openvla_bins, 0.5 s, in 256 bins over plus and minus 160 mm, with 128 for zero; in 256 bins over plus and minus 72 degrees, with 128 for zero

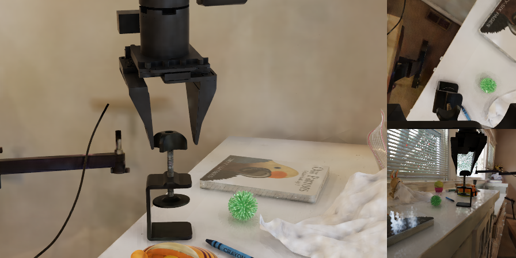R -23 8 570, -1 91 42, 97 -10 22, 50. Camera 253, 0 -98 -21

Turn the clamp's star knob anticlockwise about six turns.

122 128 127 128 176 143 246
